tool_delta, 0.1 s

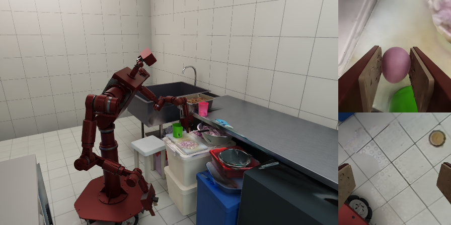R -94 1047 1100, 33 94 -1, -12 3 -99, 74. L 173 830 1795, 16 98 -11, -58 0 -81, 21. Base. Head 32 58. Camera 908, 0 34 94, 100 0 0

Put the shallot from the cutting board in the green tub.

R500500500500500500500 L499508456501497500497 B500500500 E499500
